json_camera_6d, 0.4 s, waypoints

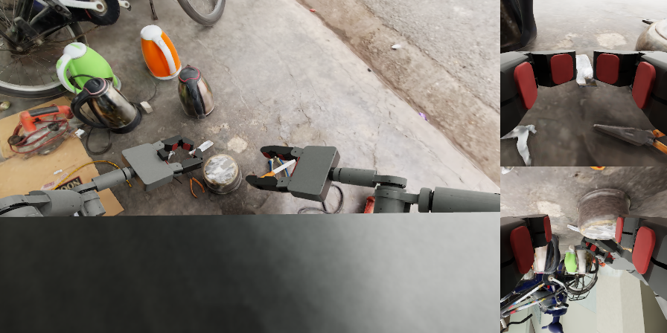R 33 -3 907, -74 -8 66, -43 82 -38, 106. L -227 -81 1032, 67 -34 66, 64 72 -28, 2. Base. Camera 952, 0 -41 -91
{"right": {"position": [0.033, -0.003, 0.907], "rotation": [0.512, 0.565, 0.647, -0.429, 0.821, -0.377], "gripper": 0.106}, "left": {"position": [-0.227, -0.081, 1.032], "rotation": [0.374, -0.608, -0.700, 0.640, 0.716, -0.280], "gripper": 0.002}, "base": [0.000, 0.000, 0.000]}

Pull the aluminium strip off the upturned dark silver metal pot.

{"right": {"position": [0.039, -0.002, 0.909], "rotation": [0.516, 0.565, 0.644, -0.431, 0.821, -0.374], "gripper": 0.106}, "left": {"position": [-0.227, -0.080, 1.036], "rotation": [0.377, -0.608, -0.698, 0.640, 0.716, -0.278], "gripper": 0.000}, "base": [0.000, 0.000, 0.000]}
